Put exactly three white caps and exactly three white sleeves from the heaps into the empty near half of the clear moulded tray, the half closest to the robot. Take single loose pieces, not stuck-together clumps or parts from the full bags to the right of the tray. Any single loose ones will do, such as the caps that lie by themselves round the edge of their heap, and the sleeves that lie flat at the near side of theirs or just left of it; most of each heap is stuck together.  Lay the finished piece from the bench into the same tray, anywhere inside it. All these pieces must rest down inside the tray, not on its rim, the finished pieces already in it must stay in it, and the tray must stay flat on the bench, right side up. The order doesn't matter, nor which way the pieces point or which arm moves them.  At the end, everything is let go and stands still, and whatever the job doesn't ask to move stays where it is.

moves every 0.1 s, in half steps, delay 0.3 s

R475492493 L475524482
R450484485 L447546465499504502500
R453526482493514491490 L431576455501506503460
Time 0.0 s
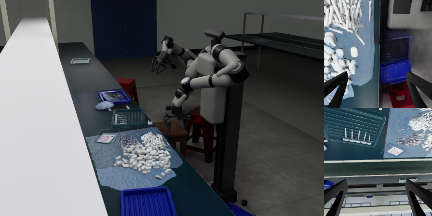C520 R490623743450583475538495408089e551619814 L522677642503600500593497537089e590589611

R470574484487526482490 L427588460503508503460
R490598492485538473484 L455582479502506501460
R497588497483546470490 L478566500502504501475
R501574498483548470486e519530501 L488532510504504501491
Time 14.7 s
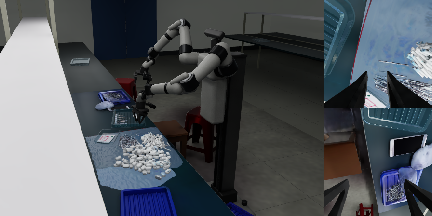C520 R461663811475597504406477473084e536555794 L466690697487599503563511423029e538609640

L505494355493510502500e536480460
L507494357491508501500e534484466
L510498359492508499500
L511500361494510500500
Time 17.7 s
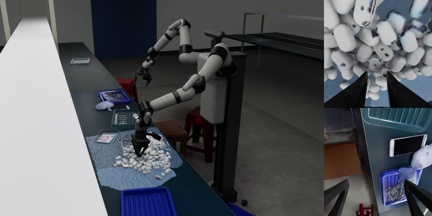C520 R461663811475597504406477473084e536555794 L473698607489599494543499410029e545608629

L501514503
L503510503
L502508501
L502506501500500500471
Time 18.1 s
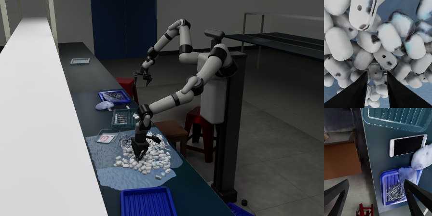C520 R461663811475597504406477473084e536555794 L473702608489599494543499410029e543611631

L502508501500500500471
L502506501500500500482
L503506499501500498482
L504506500501500498482
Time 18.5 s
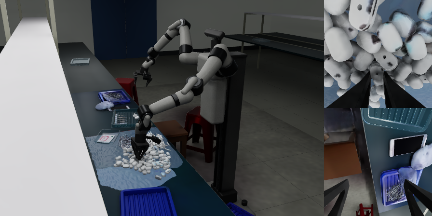C520 R461663811475597504406477473084e536555794 L473702608489599494543500410019e543611631

L505506504
L503504503
L504504501
L504504501
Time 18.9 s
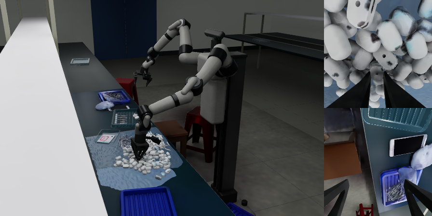C520 R461663811475597504406477473084e536555794 L472702607489599494543500410019e542611631

hold
hold
hold
hold
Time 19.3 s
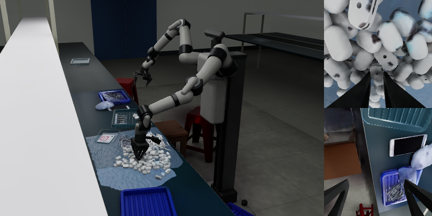C520 R461663811475597504406477473084e536555794 L472702607489599494543500410019e542611632

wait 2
L500496500
L498490499
L496464500
L496438500
L483424540499496504490
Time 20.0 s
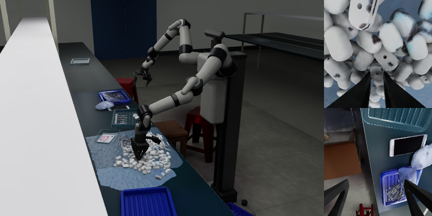C520 R461663811475597504406477473084e536555794 L473702608490599495543500410019e543610631

L470416574497492507490
L465436604499490508490
L465458617501490509490
L470474621502488507490
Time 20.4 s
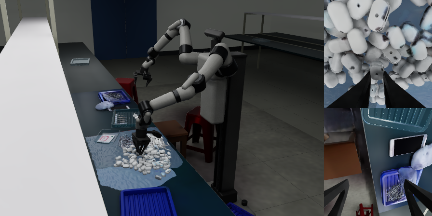C520 R461663811475597504406477473084e536555794 L474696616492600497545501411019e545605629

L474482625502488505490
L473482624502488505490
L470480632502488505490
L471482641505488504490
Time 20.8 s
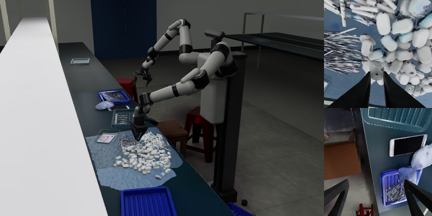C520 R461663811475597504406477473084e536555794 L469691642489599499552505414019e548601628

L473486640505488504490
L477488636505486504490
L480492640506488502490
L478490643507488503490
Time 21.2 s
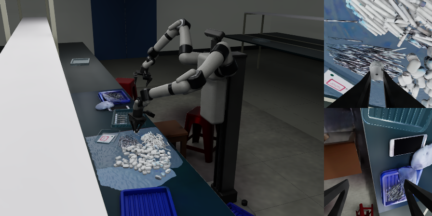C520 R461663811475597504406477473084e536555794 L464690668487599501560508420019e543603632

L478490643507488503490
L480492640506488502490
L480492638506488502490
L479494642506490502490
